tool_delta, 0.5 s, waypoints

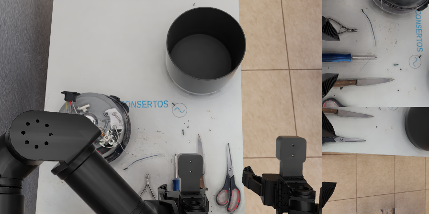R 248 878 65, 0 92 39, 100 0 1, 75. L 45 919 22, -6 95 31, 100 6 -1, 59. Camera 1018, 0 97 24, 100 0 0

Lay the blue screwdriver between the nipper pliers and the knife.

done
